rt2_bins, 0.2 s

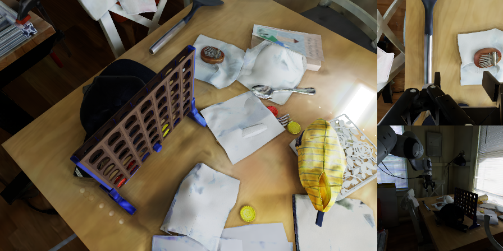R 486 543 171, 2 -13 -99, 100 9 1, 59. Camera 838 71 548, -28 36 -89, 78 62 1

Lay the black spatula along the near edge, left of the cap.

0 130 125 133 128 128 129 79
